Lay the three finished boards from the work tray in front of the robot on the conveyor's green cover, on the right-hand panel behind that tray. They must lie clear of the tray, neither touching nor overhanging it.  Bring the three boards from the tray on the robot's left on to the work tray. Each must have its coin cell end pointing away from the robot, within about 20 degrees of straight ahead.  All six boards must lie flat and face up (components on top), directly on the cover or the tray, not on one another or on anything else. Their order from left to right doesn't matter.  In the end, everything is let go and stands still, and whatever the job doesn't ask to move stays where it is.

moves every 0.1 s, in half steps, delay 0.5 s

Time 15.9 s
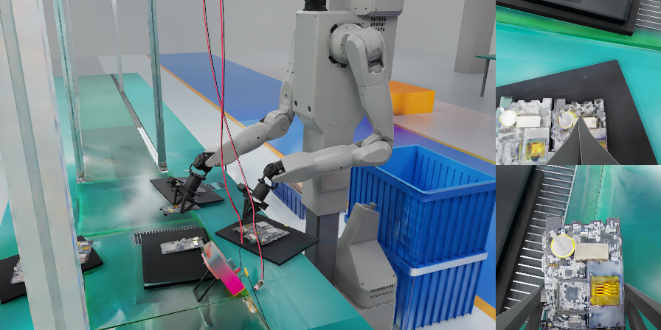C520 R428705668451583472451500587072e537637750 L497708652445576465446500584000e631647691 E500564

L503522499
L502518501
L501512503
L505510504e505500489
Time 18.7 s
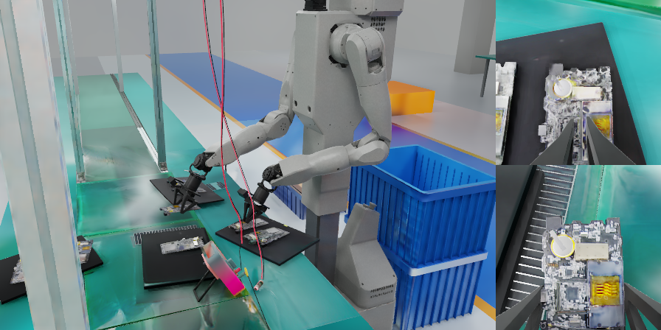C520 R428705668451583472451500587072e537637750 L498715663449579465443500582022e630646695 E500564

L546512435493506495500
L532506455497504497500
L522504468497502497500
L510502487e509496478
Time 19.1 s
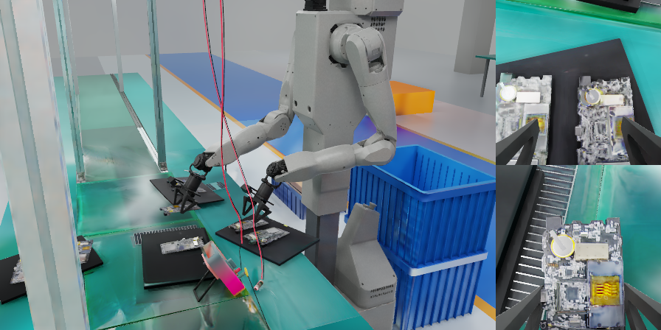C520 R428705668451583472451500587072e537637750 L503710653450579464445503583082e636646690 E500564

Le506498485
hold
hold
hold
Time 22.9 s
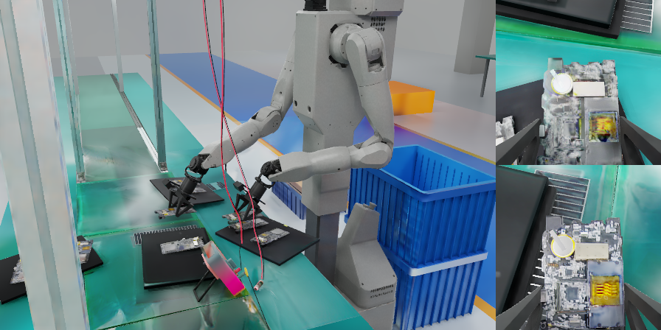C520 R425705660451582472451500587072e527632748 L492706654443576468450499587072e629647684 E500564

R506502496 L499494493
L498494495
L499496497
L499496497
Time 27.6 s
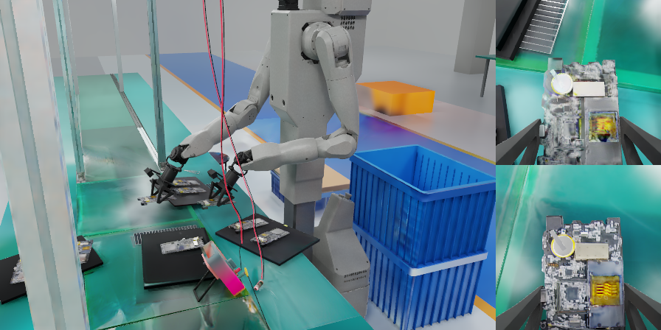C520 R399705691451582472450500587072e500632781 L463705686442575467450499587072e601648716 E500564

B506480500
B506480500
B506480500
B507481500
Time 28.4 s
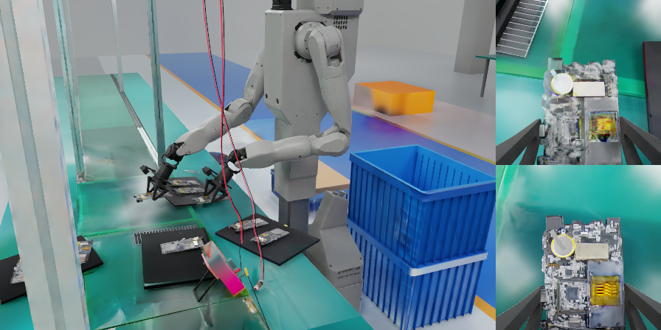C520 R393705699451582472450500587072e494632789 L457705694442575467450499587072e595648724 E500564

B506480500
B506480500
B507480500
B507480500
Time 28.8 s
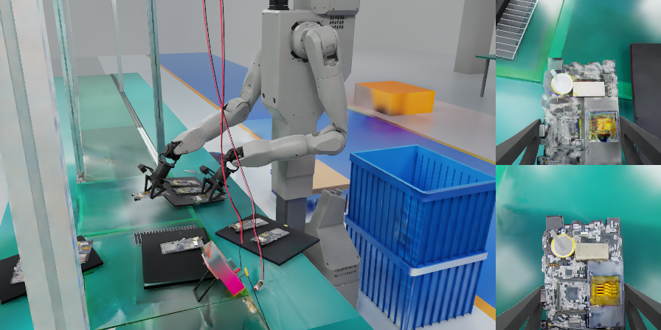C520 R390705703451582472450500587072e491632793 L454705698442575467450499587072e592648727 E500564

B507481500
B506481500
B506481500
B506480500
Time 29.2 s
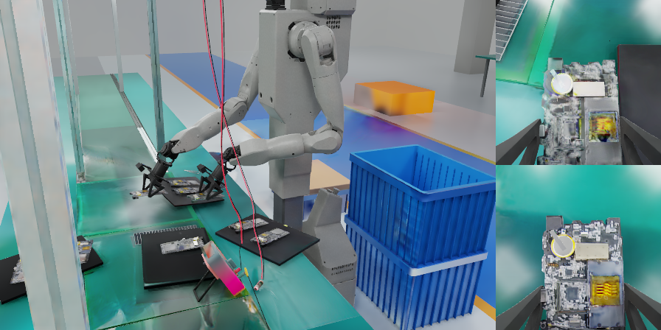C520 R387705707451582472450500587072e487632797 L451705702442575467450499587072e589648732 E500564

B506480500
B506480500
B506480500
B507480500
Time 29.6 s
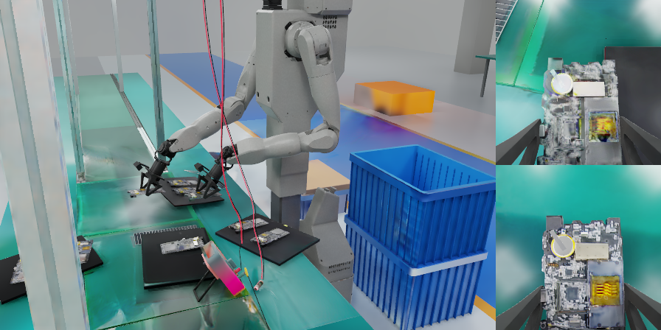C520 R383705711451582472450500587072e484632801 L447705706442575467450499587072e585648736 E500564

B507481500
B507481500
B506481500
B506480500
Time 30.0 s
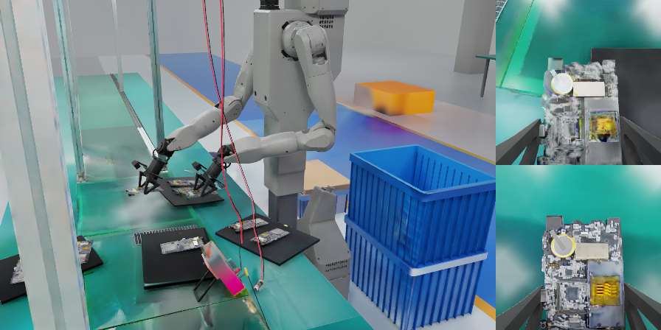C520 R380705715451582472450500587072e481632805 L444705710442575467450499587072e582648740 E500564

B506480500
B506480500
B507480500
B507480500
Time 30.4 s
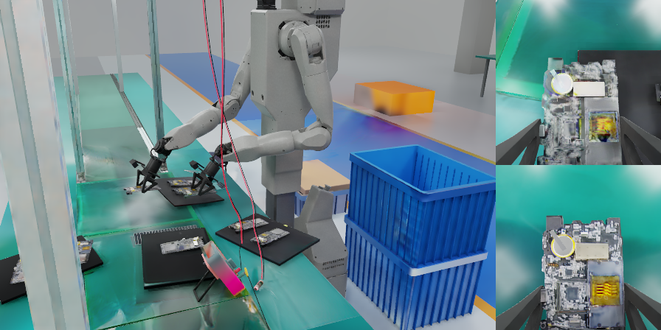C520 R377705719451582472450500587072e478632809 L441705714442575467450499587072e579648744 E500564

B507481500
B506481500
B505485500
B503490500
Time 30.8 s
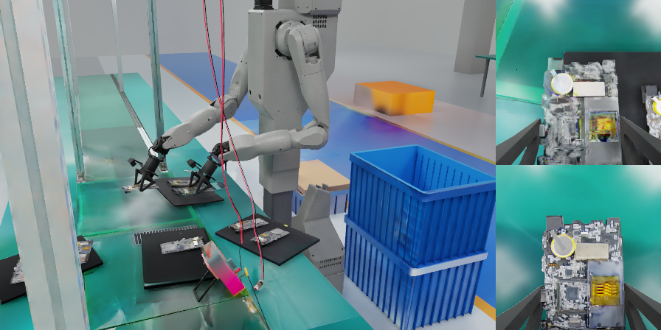C520 R374705723451582472450500587072e474632813 L438705718442575467450499587072e576648748 E500564

B502494500
hold
hold
hold
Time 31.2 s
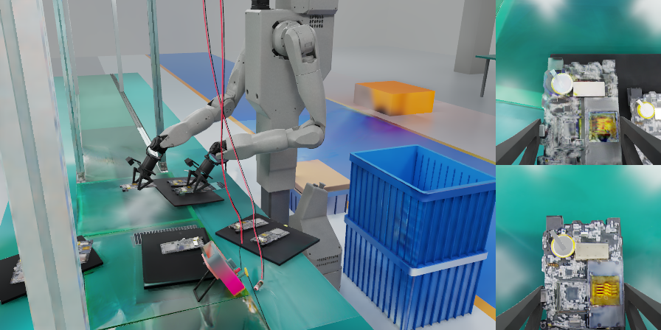C520 R371705727451582472450500587072e471632817 L435705722442575467450499587072e573648751 E500564

hold
R501516492 L499514497
R504530484 L498528495
R508538475 L497540492
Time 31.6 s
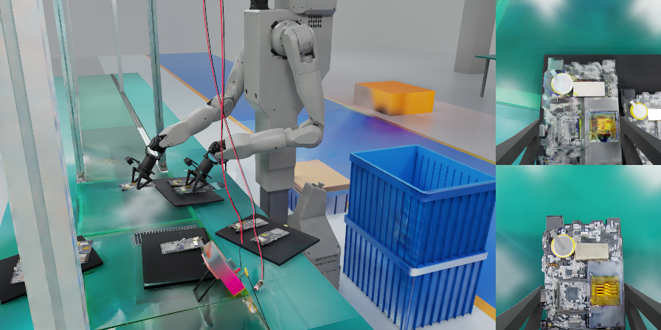C520 R369705729451582472450500587072e470632818 L434705723442575467450499587072e571648753 E500564

R515538463499498497500 L497540490
R517528457 L499536493
R512520466e485478472 L500534496
R507516477e485482483 L499526497
R501512487 L498522499
R499510497 L500516500
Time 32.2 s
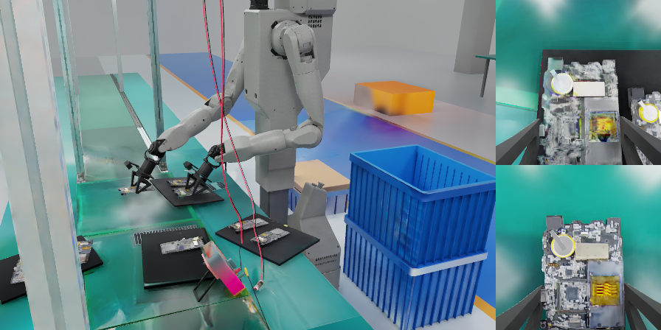C520 R367711731450582474452498588072e468631817 L433710723443575467449499586072e570648753 E500564

R506506490 L502514501
R511502483 L502510501
R510498480 L502508501
R512498481 L503508499
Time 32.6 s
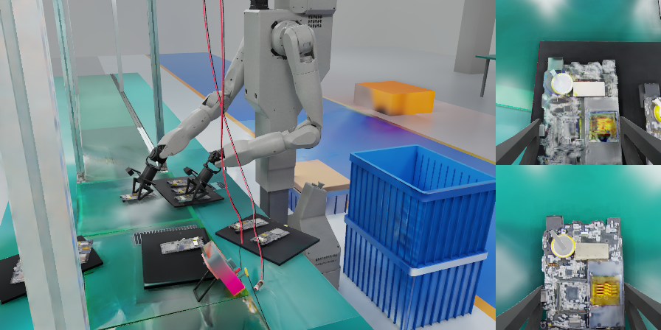C520 R370717725451583472450500587072e466627811 L433716722442575467449499586072e569648752 E500564

R511498483 L504508502
R511498483 L504508502
R510498487 L504506500
R508498490 L504506500
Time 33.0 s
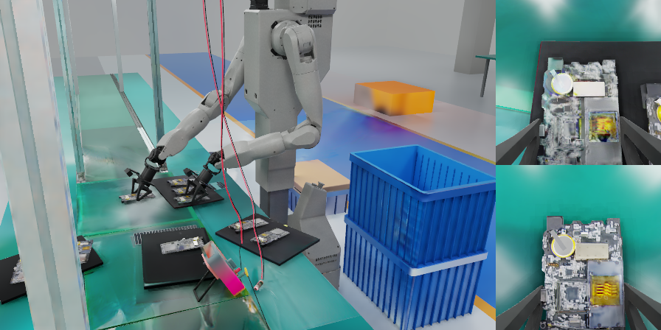C520 R368719727450583474451499587072e464626811 L433717722442574466450500586072e568648752 E500564

R503500497 L504508502
L504506502
L504506502
R500500500500498500519 L504506502499502497519
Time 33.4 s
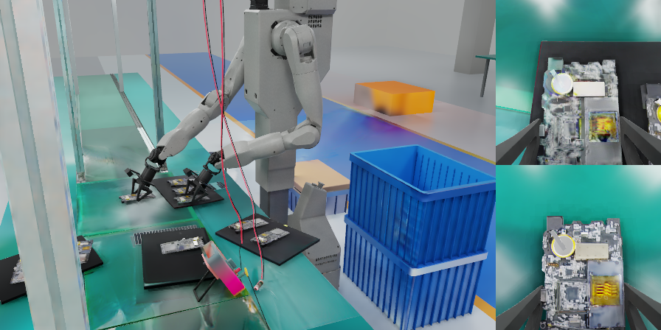C520 R369718726451583473451500587072e465625810 L433717722442574466450500586072e568648752 E500564

R500500500500498500519 L504506502499502497519
R499480502500500500513 L503484499500500500513
R498458504 L504460495
R503436503 L518434482
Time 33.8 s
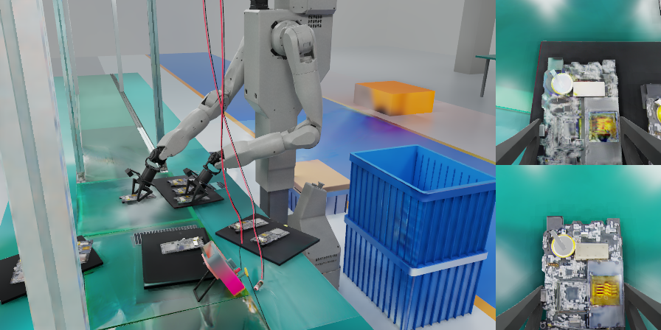C520 R369718725451583472451500587072e465625810 L433717722442574466450500586072e568648752 E500564

R502436527 L537426468501498498500
R521450543e516540576 L573446433499494497500
R539460546e523542581 L595468411499492497500
R553478550502498501500 L612492401500494496500
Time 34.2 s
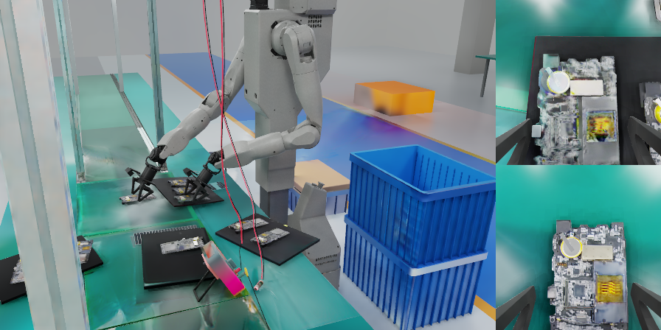C520 R371715722451582471450500586089e466627811 L432716722442574467450500587090e569648751 E500564

R561490551 L616504403500494494500
R570502550502500501500 L615506404500494494500
R573510549 L610504405502494496500
R573514549502498501500e545528570 L610502407502494496500
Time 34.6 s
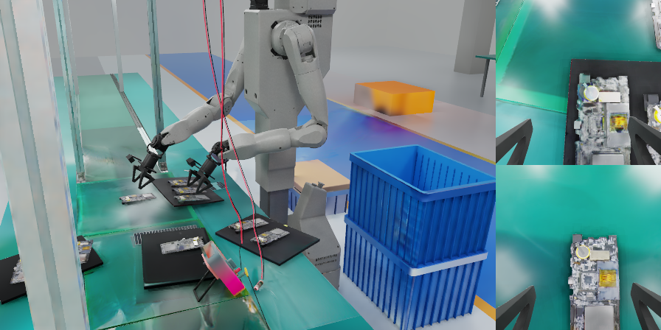C520 R374699722450582470450501587089e470632820 L440702713442574466447499585090e577646749 E500564

R571514549e539524572 L611502403500492496500
R568514551501498503500 L609502404500492496500
R564510550 L608504406500494496500
R570512546 L610504407502494496500
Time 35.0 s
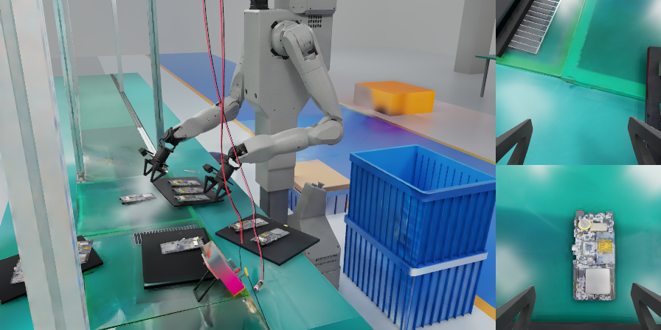C520 R387695728449581470449500586089e479640831 L462702691446576463443499582090e593641741 E500564

R575514544501500503500 L611504403502492496500
R572514545 L607506408500492494500
R572516547501498503500 L600506415500494494500
R560522544 L584506426502496496500
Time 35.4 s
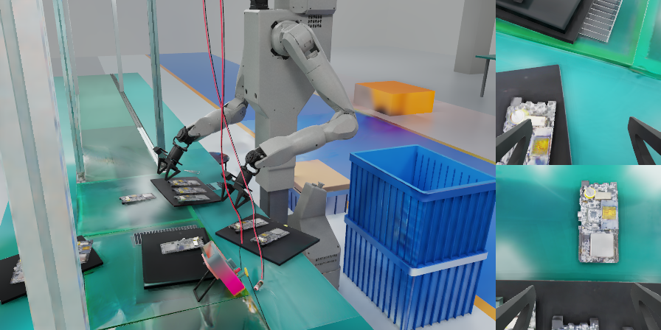C520 R402695735449580469448501586089e489645842 L483702671450577461438499578090e606634735 E500564

R549526539 L576508436501496498500
R523534529 L557514450e510490496
R505538519e516500509 L545520464499496497500e504498502
R493534512e509500499 L523528486
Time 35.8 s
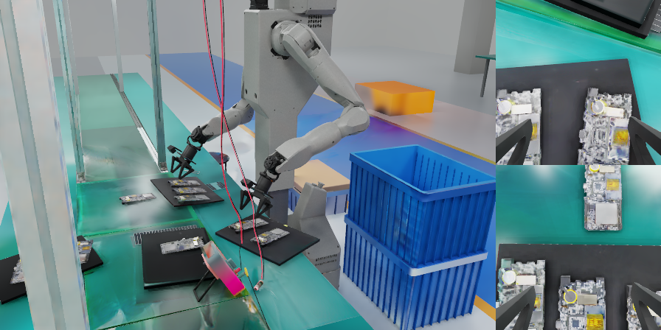C520 R417696740448579468448501586089e499647851 L504702650454578459433500575090e616627729 E500564

R493536512 L504532502
R504530500 L496532505
R505526498 L496528500
R501520498 L496524498
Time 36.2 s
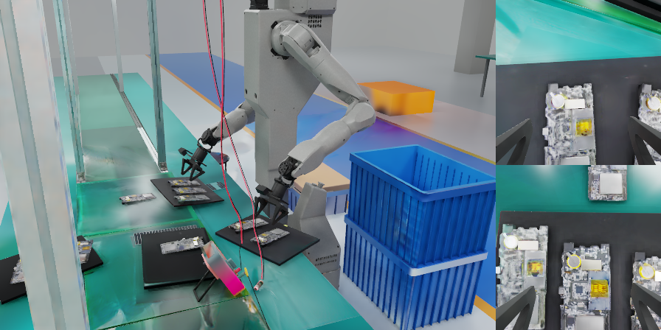C520 R427700745448579468448501585089e506648857 L516703638455579458432500573090e620622725 E500564

R501516498 L496522500
R502508496 L497516503
R502500496 L497514503
R500498496 L497508501
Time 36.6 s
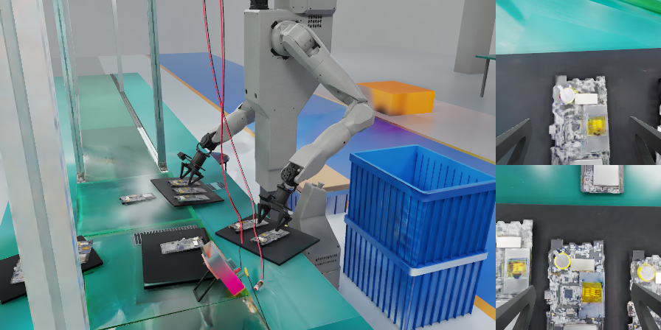C520 R425707747447579469448499585089e506648857 L520709636457579457430501572090e619623725 E500564

L497502501
L496498500
L496498500
L497498503
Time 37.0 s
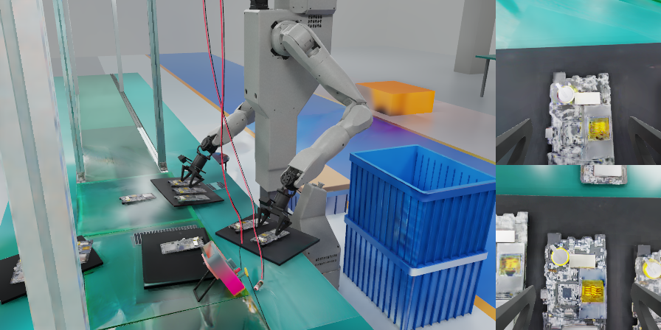C520 R425710747448579469448499585089e506648857 L520714636457579457430501572090e617625725 E500564

hold
hold
hold
R503512497 L502512505
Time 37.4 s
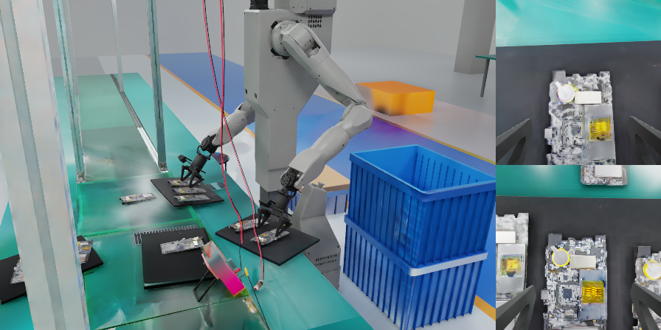C520 R425710747448579469448499585089e506648857 L520714636457579457430501572090e617625725 E500564

R506524496498502499500 L506524507
R509528495 L508530507
R509528495500504500500 L507530505
R506524496e513502484 L502522501
R505522498 L499518497
R503518499 L499510497
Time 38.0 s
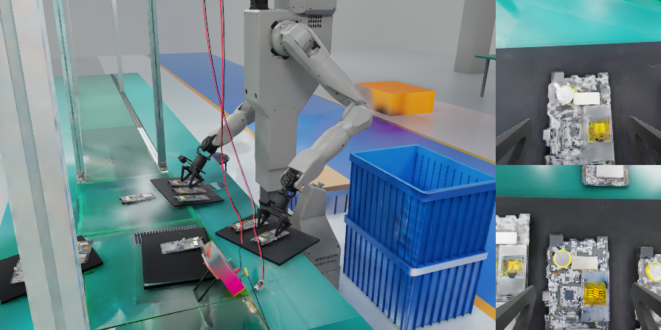C520 R425711747447579468448499585089e506648857 L519715637456579457431501572090e617625725 E500564

R498516504
R500512506
R501504503
hold
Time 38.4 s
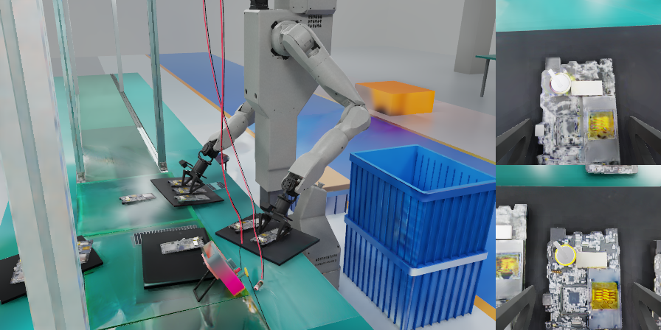C520 R426716745446578469449499586089e507648854 L520721638457579457430501572090e616626726 E500564

hold
R499502502500500500494 L500500500502500501494
R499504502500500500494 L500500500502500501494
R499504502500500500488 L503500499500500500488
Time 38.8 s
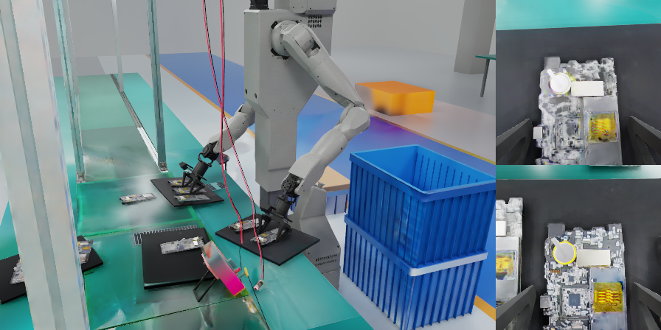C520 R426718745447579469450500586089e507648853 L520721638457579457430501572090e615627725 E500564

R499502502500500500488 L500500500500500500488
R499500502500500500488 L500498500500500500488
R501498503500500500488 L500498500500500500488
R499476502500500500494 L500478500500500500494
R497458501502500501494 L500458500500500500494
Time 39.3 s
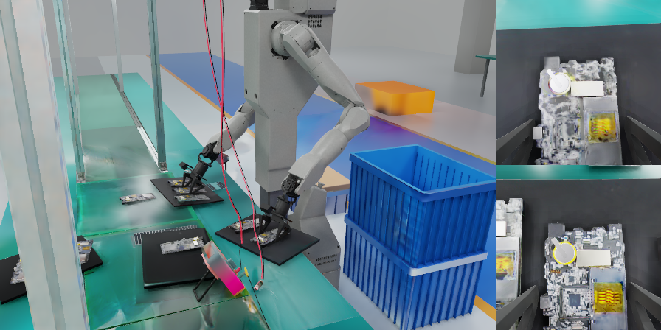C520 R426718745447579469450500586081e507648853 L520721638456579457431501572081e615627725 E500564

R478438500500500500494 L484430513500500500494
R464438505501500498504 L471418523500502500504
R439450507e479498489 L427432552499506502500
R421458502e466496482 L399456571499506502500
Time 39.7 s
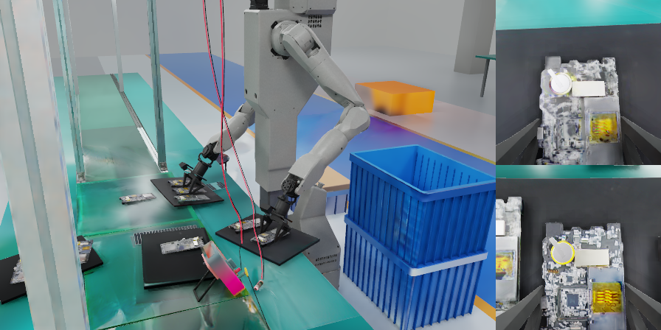C520 R426719745447579469450500586072e507648853 L520721638456579457431501572072e615627725 E500564

R415474502502502501500 L376482587500508504500
R420484495 L366488585500508506500
R421490493499502497500 L369488576498506504500
R419492497 L370486574498506504500
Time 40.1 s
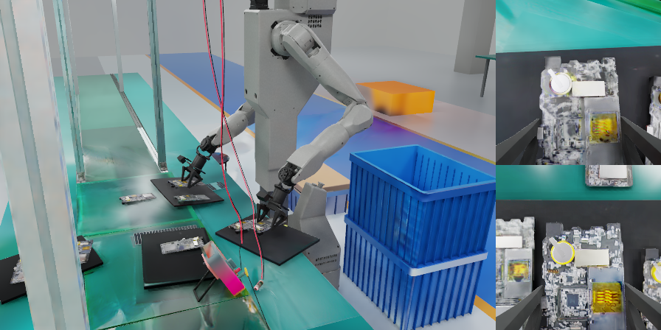C520 R423708745448580469449500586072e507648853 L516708640457579457431501572072e617625727 E500564

R416494498 L370486574498506506500
R417494496503502499500e428482481 L370488579500506506500
R416494500e425478482 L375492583500506504500
R408490503 L379492584498508504500
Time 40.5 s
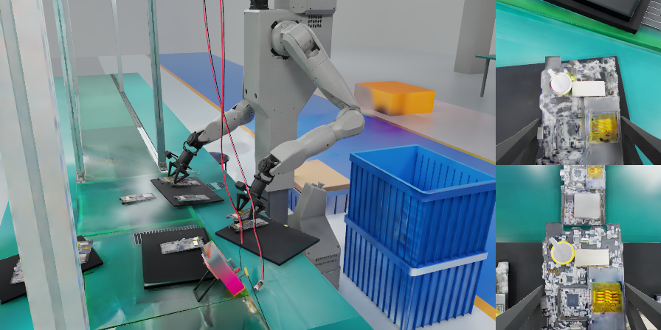C520 R407704746448580470450499587072e498647850 L493706658454579460435500576072e609632730 E500564

R405494511502502501500 L382492592498508504500
R404498517 L387492596498506504500
R407500516504502500500 L396492606500506504500
R409500510 L402492613500508504500
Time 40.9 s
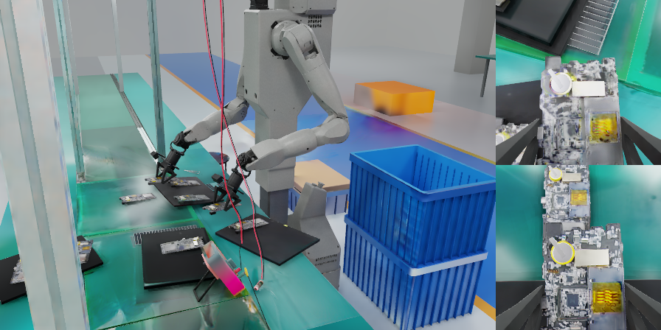C520 R395705745449581471451501587072e489645846 L471705672451578462439500579072e596639734 E500564

R411508507502502501500 L418494622499508502500
R413516506 L429494626499508502500
R440530504502504501500 L441496629500506504500
R466536494 L447498625500506504500
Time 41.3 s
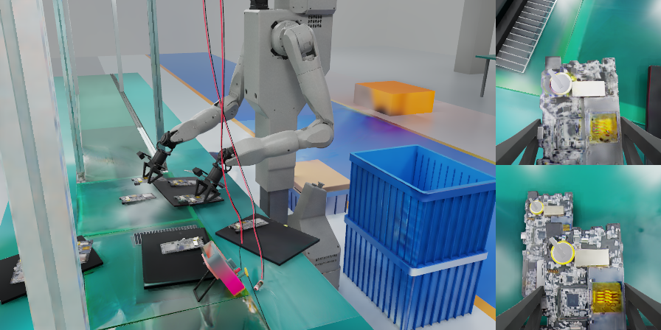C520 R377705745450582472451500587072e475640840 L446705694447577464444500583072e579646742 E500564

R488532487 L459512604499506502500
R501530487 L464520587
R502526494 L476532553499502502500
R500522500 L485542526e482502497
